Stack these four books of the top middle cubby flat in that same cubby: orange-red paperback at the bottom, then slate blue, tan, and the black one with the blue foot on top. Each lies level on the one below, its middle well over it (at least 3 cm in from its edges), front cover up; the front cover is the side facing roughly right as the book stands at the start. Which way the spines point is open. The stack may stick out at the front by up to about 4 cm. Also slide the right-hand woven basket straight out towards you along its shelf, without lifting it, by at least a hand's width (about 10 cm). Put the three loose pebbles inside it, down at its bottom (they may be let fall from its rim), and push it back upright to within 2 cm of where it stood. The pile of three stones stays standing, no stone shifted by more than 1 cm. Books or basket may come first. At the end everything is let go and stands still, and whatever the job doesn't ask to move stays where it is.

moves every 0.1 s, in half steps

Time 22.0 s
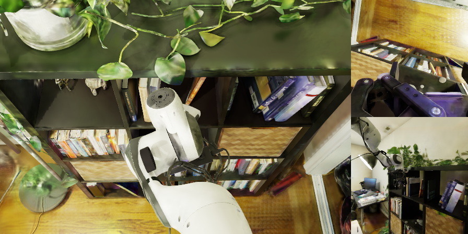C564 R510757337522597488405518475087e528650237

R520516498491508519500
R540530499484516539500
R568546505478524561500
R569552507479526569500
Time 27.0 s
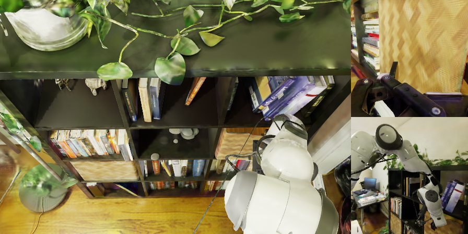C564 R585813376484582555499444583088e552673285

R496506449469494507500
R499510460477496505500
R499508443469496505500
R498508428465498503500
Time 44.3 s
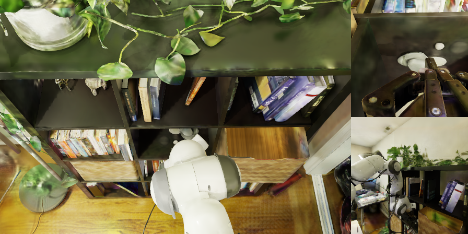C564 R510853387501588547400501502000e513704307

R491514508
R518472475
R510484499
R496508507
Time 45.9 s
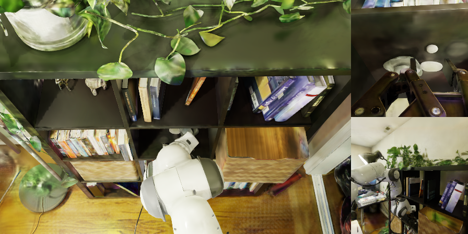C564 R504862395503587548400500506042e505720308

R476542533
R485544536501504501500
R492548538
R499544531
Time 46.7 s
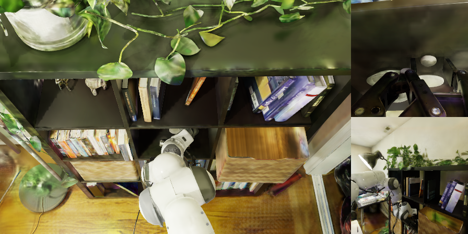C564 R500877405504587549400500508042e502739308

R501508504501502499460
R500500500500500500460
R500498500500500500470
R506500500500500500479
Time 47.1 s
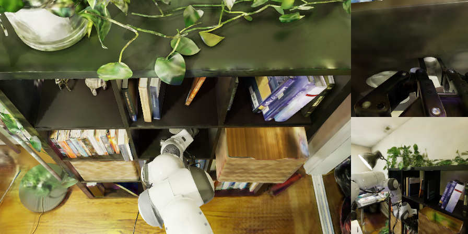C564 R500878406504587549400500509020e501740307

R501500499500500500480
R500500500500500500480
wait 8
R499472487
R499444476
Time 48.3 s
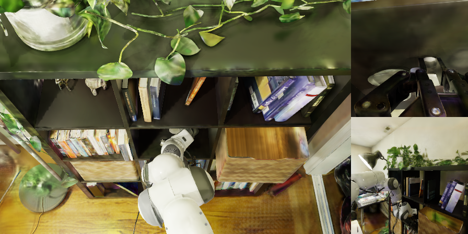C564 R500875405505587550400500509020e502737307

R506418448497496500490
R517412430496492498490
R532406408497488500490
R537400399496486501490
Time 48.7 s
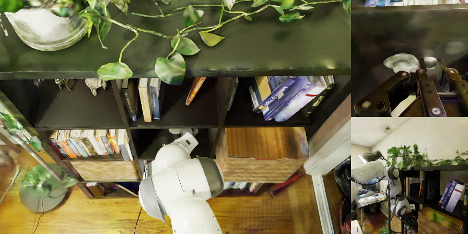C564 R504856390502588548400501503020e506713307

R537392399493486501490
R540388408493488501490
R543380435492490500490
R551374455492492500490
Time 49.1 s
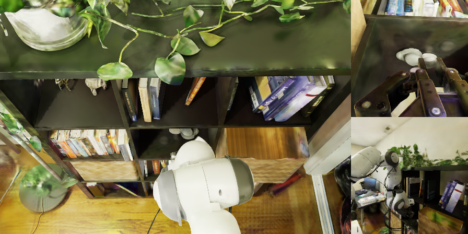C564 R513832375498590544400501495020e518686298

R560368488489496500490
R558368503489498500490
R558372512486498500490
R559374511486498500490
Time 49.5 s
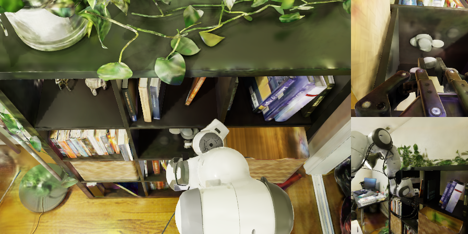C564 R524808375498592538400501494020e528666281

R585392503489506500490
R608412498493512498490
R626460486497518497490
R634484482500522497490
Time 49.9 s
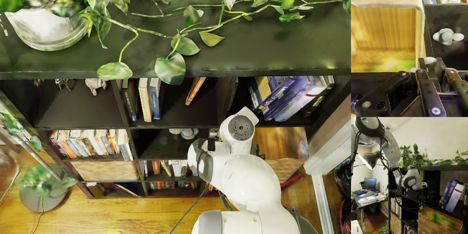C564 R549790374504594533400502505020e536658267

R625516479500520497490
R608530484500516497490
R568552497500508497490
R544564506
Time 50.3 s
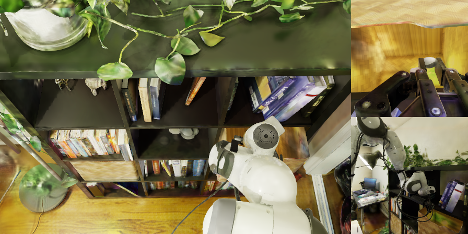C564 R569797370509594532401504515020e541660270

R512542508501500499520
R505512506501500499520
R497490503500500500520
R497494500499500501519
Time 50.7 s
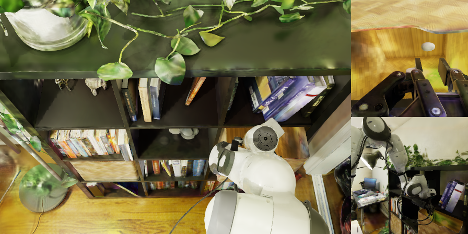C564 R570800371509594532401505515034e542662274

R500502500500500500510
R500500503
hold
hold
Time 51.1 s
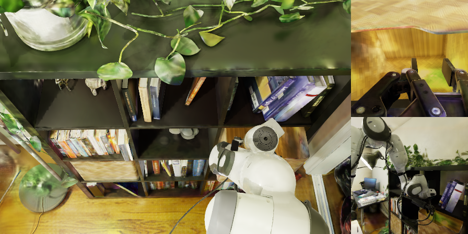C564 R570800371510594532401505515040e542662274

hold
hold
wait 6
R486472500
R473444498
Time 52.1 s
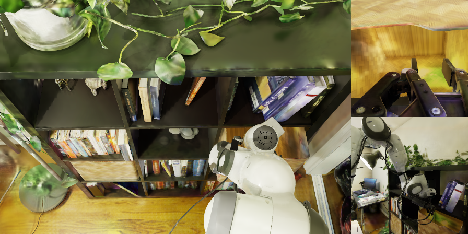C564 R569797372510594533401505515040e541661272

R421442486500488506460
R384462472500478511460
R362488470501474513462
R364490474501474513473
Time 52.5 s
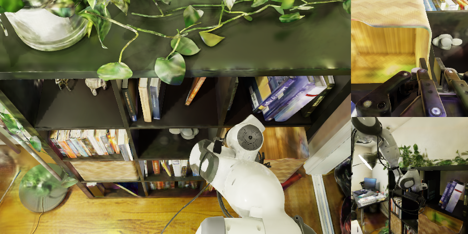C564 R545790368498594533400498499012e536656264

R371518478503472509483
R376546482503472506493
R401588491506476500500
R417608498507478496500
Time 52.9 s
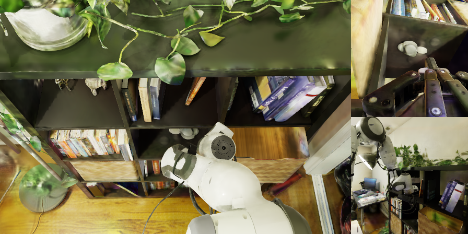C564 R522799364489594533402495481000e533658268

R432618506507480493500
R430618507507480493500
R428616507510480493500
R429618506510480493500
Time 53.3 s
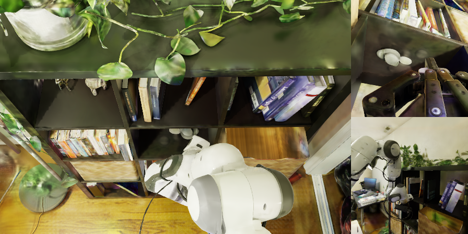C564 R506827364488592536406501465000e533678293

R430618507507480493500
R429616512507478493500
R437612532512472489500
R445612549516468485500e421620541
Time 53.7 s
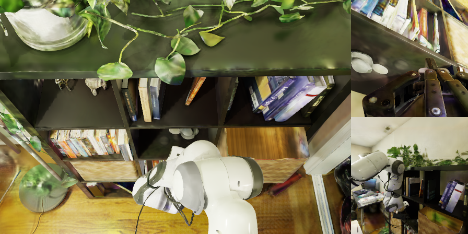C564 R492852366487591539415510448000e524702307

R478584594521462475500e417600523
R498554624524456470500
R522524644524456467500
R533522641522456468500
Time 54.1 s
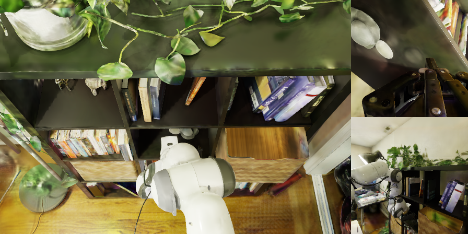C564 R493862391492586551441537428000e512720310

R533518636524458470500
R524520631524458470500
R519514605519468477500
R514510577513478485500
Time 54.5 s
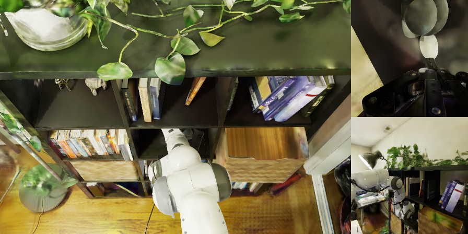C564 R499865414494579561470557423000e512735311

R504504534504488493500
R501500513
R497498500
R496498498
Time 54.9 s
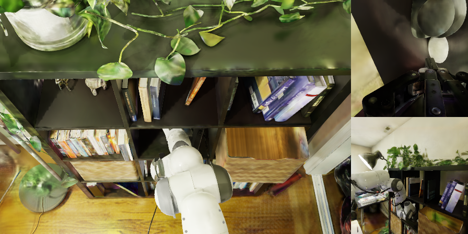C564 R499866417493578562474559423000e514738311

hold
hold
hold
hold
hold
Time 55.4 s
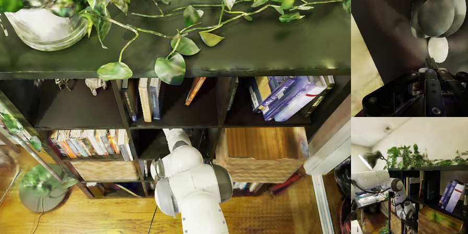C564 R499866417493578562474558423000e514739311

hold
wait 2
R499514523
R498528545
R498540559
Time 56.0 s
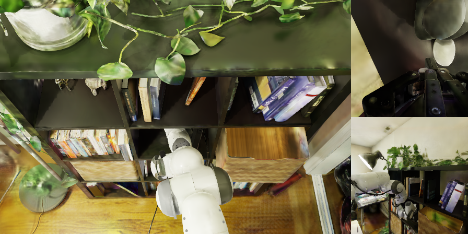C564 R499869422493579562474558423000e515744311

R498542557
R497538535
R498536521
R496520496501502501500
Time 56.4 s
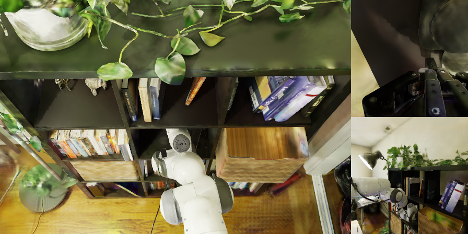C564 R499876428493578562474558423000e516757308

R494508481500504503500
R495498472498506504500
R495498469497506503500
R497498467497512506500
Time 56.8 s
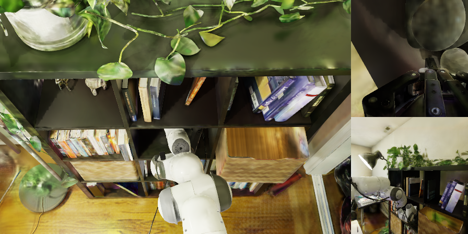C564 R498877423493579561468556424000e515754309

R494500464495520510500
R491498461494528517500
R491498461492536521500
R491498461491540525500
